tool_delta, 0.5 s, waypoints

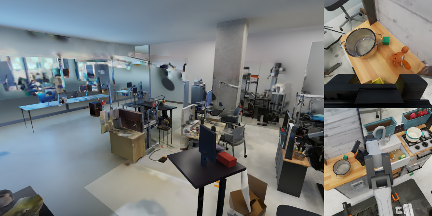R 2165 1265 2175, -53 78 -33, -35 15 92, 37. Camera 1475, 0 25 97, 100 0 0

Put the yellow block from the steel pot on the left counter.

R491509509499503497496
